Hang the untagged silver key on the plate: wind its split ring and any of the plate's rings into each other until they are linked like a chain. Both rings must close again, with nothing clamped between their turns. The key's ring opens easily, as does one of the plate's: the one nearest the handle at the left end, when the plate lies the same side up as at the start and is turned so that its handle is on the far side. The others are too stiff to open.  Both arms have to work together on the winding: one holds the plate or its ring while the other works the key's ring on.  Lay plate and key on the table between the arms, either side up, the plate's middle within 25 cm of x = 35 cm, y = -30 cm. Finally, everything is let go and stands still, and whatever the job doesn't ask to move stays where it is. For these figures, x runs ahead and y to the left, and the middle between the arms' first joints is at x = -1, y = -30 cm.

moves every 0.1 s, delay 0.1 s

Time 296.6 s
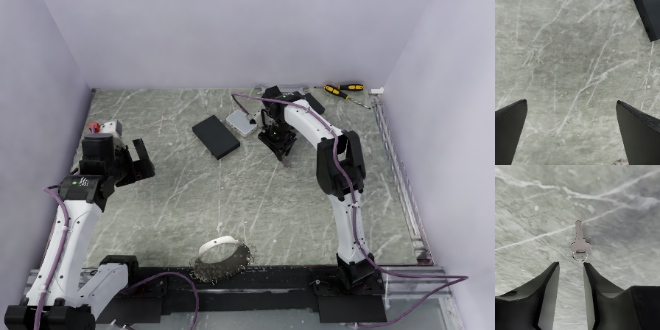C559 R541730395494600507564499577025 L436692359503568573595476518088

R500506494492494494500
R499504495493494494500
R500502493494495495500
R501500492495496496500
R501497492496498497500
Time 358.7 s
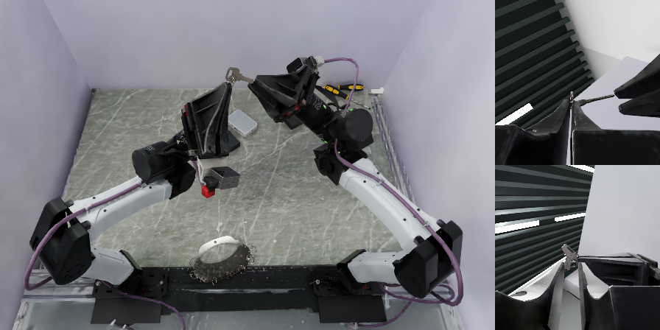C559 R512602353424443530444582515015 L502597341561421489576553539003

R518519485503499503500
R513507485506500501500 L500505501497500502497
R506500488508502498500 L499509502494500505497
R503503492509504494500 L498514503492501507497
R501509495509506491500 L498515504490501509497
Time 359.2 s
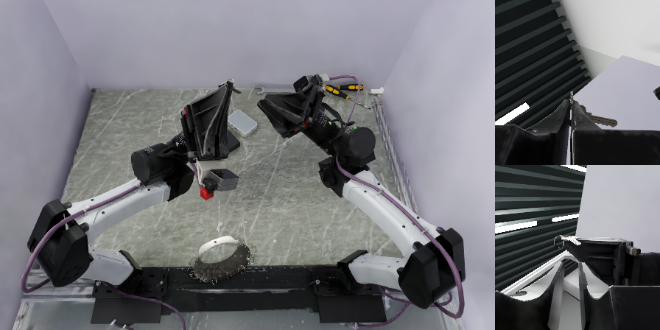C559 R517610351423443530445582516015 L501599340562422491574556537003

R498514498510507488500 L500518505488502510497
R496519501509508485500 L503523507486502513497
R494523503509508483500 L505526508485503514497
R494525504509508482500 L505528510484503515497
R493527504510507482500 L506530510483503515497
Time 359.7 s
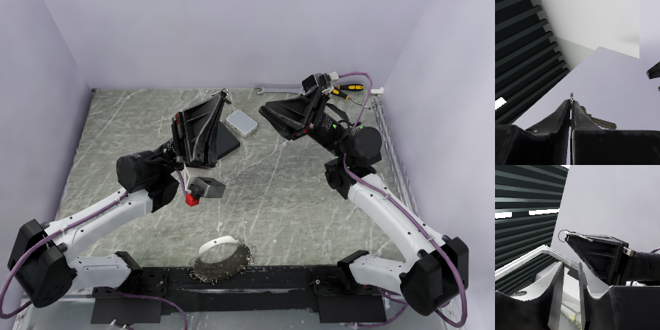C559 R517614350419449529457586529015 L499604341571429501568568528003

R493528505511507481500 L507532511481503516497
R493529505512507480500 L507534511480503516497
R493529504513506480500 L506535511479503517497
R493528503514505480500 L506538512477504517497
R494526502516504480500 L507540512476504518497
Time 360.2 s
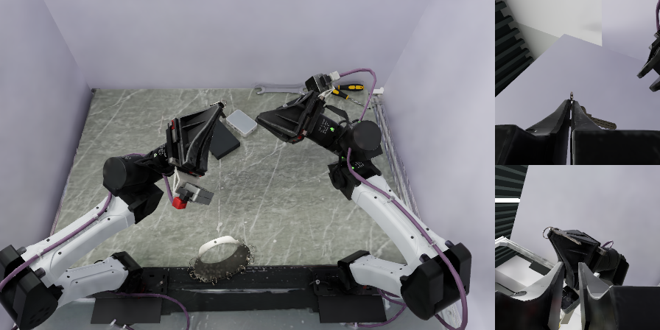C559 R516624352412463530478588542015 L497612342581443512556582513003

R494525503517503480500 L507543513474504517497
R494523502518503480500 L508544512474504518497
R494521502520501480500 L507544512473504517497
R493522503520500480500 L506543511473503517497
R493524504520499480500 L505539510473503515497
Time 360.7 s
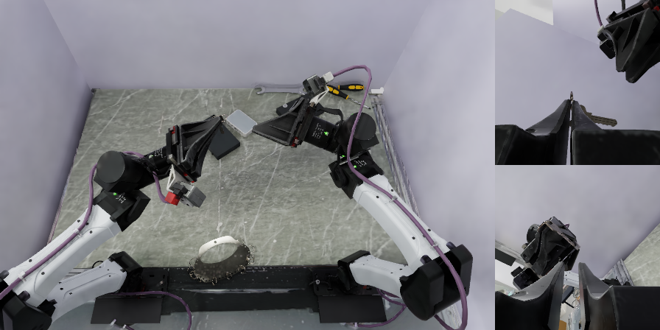C559 R514634353406479528499582557015 L497626346590464524539591486003

R492527505519498481500 L503533508474503514497
R492528505519497481500 L501528506474503512497
R492527504520495482500 L501526505474503512497
R491526503521493483500 L501527504474503511497
R491525502521492484500 L502528504474503511497
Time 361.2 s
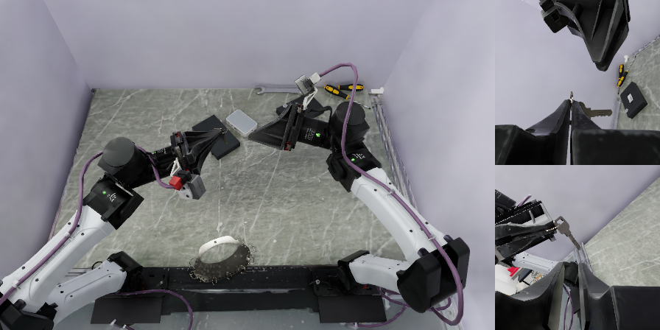C559 R512644356403493525513570570015 L496639350594488532525588460003

R491525501521491485500 L503530506473502511497
R490524500520490485500 L503530506473502511497
R490523499520489487500 L503528505473502509497
R489523499520488488500 L502527504474502508497
R490524498520487489500 L502526504474502508497
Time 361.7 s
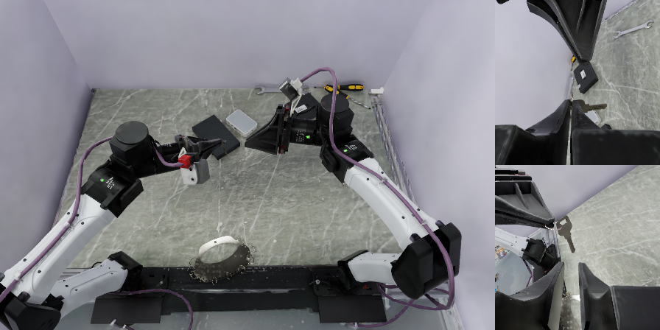C559 R510656360402508517518550585015 L495652353593514533514571431003

R490523498519486490500 L503524503475502507497
R490521498519486491500 L504522503475502506497
R490519498518485492500 L504521503476501505497
R489518497517485494500 L504520503477501505497
R489517496517485495500 L504518503478501504497
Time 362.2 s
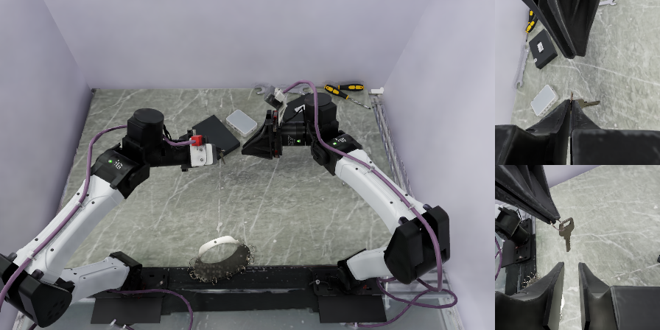C559 R507667362402518508513531594015 L494665356589535529510546412003

R490517495516485496500 L505516503479501503497
R490515495515485497500 L505515503479501502497
R490513496514485498500 L506514503480501502497
R490511496513486499500 L506511502482501501497
R492505494510488500500 L506504500487502499497
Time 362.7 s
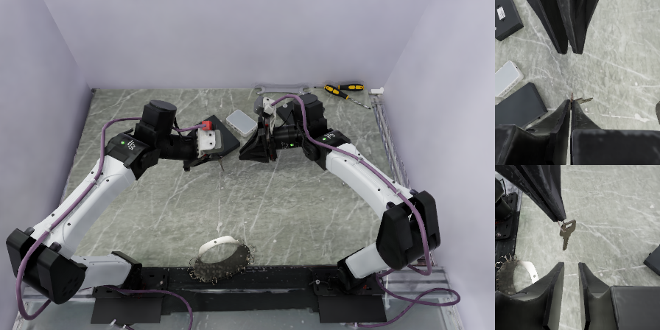C559 R505676364403524499503516599015 L494675359584550522512522403003

R492503493509489500500 L507501500489503498497
R492500493508489501500 L507498501491503497497
R492500493507489501500 L509497502492503497497
R492500493505490501500 L509497502494503497497
R493499492504491501500 L509497501494503497497
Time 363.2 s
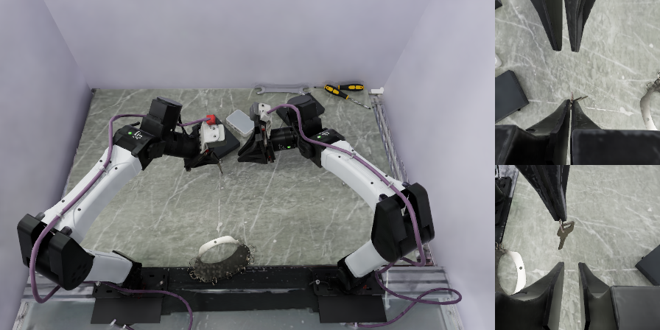C559 R504681364403526495497507600015 L493680359581556516514508401003

R493498492504491501500 L508496502494503497497
R492499492504491501500 L508496503494503497497
R492498492503491501500 L508495503495503497497
R493497492502492501500 L509493502497503496497
R494493491501493502500 L509490501498504495497
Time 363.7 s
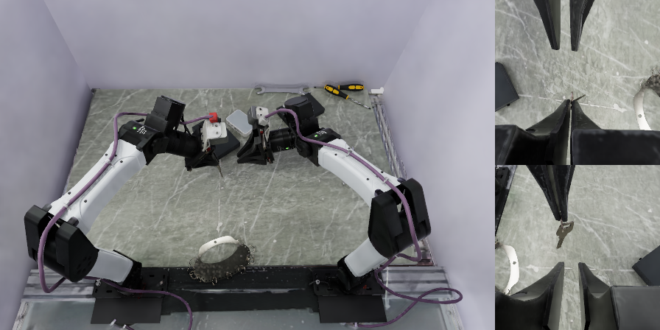C559 R504683365404527492493503600015 L493683360580559513516501401003

R494491491501494502500 L509489501500504495497
R494491491500494502500 L509488501500504495497
R494491491500494502500 L510489501500504495497
R495492492500495502500 L509490501501504495497
R497496494499497501500 L506494500500503497497
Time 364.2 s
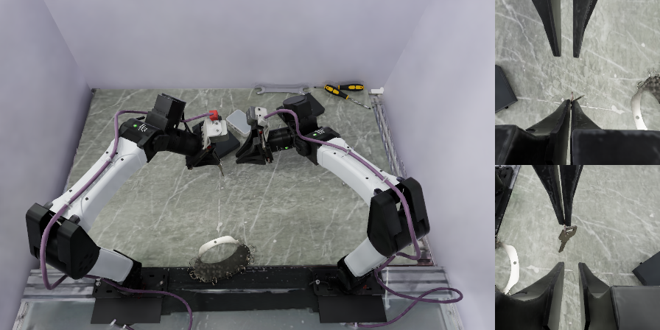C559 R503682364404526490490501599015 L493682360581558512515499401003

R499500496 L504497500
L502498501
hold
hold
hold
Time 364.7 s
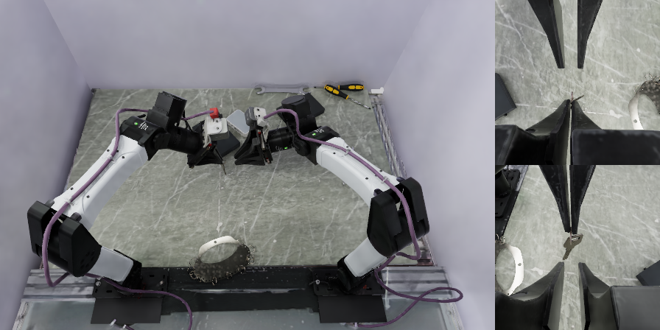C559 R502681362404525487487502599015 L495681360583555509512498401003

R495501500
R490501499
R488500499
R488500502
R490499506502503500500
R491498508502504500500
R491498508503504500500
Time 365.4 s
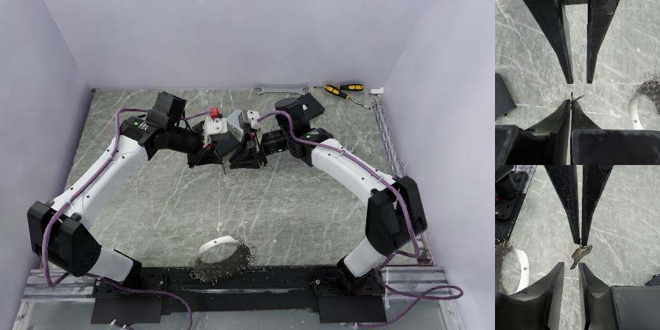C559 R498682360405525483484504599015 L495681360583555509512498401003

R491497508503504500500
R492497508503504500500
R493497509503504500500
R494497509503504500500
R494497508503503501500
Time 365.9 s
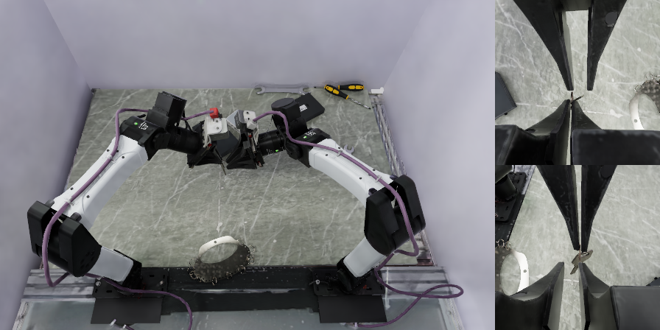C559 R497682360405526484484504599015 L495681360582556510513498401003

R495497507503503501500
R495497507503503501500
R496497507504503501500
R496497506503502501500
R497497505503501501500
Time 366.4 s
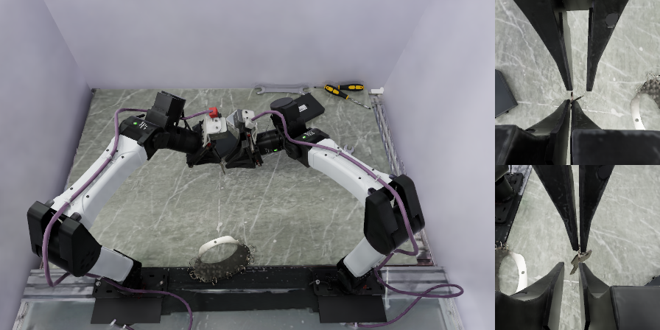C559 R496682360405526485486504599015 L494681361582556510514498401003

R498497504 L502499499
R501499503 L502499499
R503501502 L502499499
R503501501 L502499499
R503502500 L502499499
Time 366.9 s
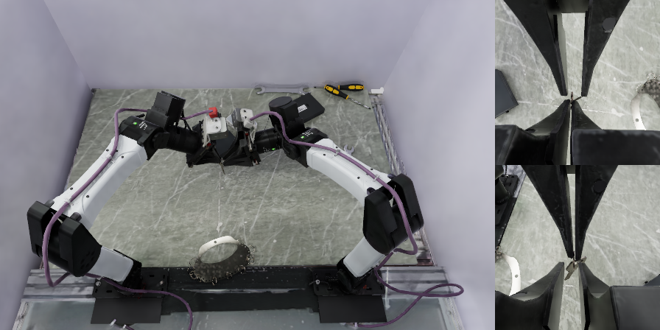C559 R494681361404525486486500599015 L494681361582556511514499401003

R502502499
R502502499
R502502499
R502502499
R502501499
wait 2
